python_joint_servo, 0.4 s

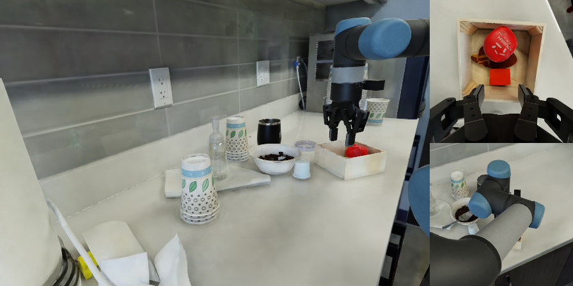R joints -219 -96 127 -121 -90 70, 389 -143 100, 0 0 -100, -94 33 0, 48. Camera 83 535 328, 76 -57 -31, -62 -78 -7
arm.servo_j([-3.823, -1.668, 2.214, -2.112, -1.572, 1.230])
arm.gripper.move(0.048)

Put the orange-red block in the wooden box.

arm.servo_j([-3.823, -1.688, 2.182, -2.064, -1.572, 1.230])
arm.gripper.move(0.085)
